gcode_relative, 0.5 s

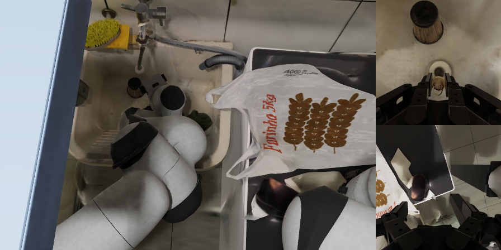R 329 -230 648, -3 0 -100, -100 -1 3, 85. L 620 288 61, 22 30 -93, 81 -59 0, 20. Camera 154 -11 1405, 31 12 -94, 36 -93 0

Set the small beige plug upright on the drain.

T2 G91 G1 X9.5 Y11.5 Z-16.8 A0.1 B0.0 C0.0 S0.0
